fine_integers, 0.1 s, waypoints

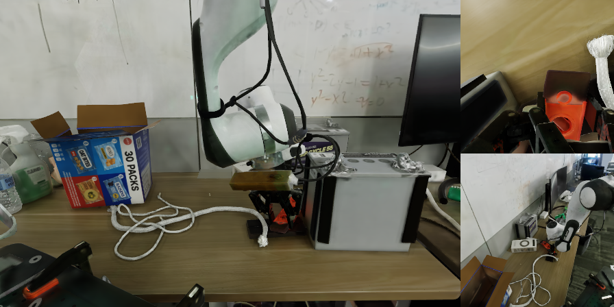R 556 -128 43, 7 -22 -97, 3 97 -22, 45. Camera 11 -261 424, 84 43 -33, 45 -89 -2
55616,-12760,4329,338,30496,-3444,4471

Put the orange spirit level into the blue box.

54142,-9894,11085,407,30560,-3505,436
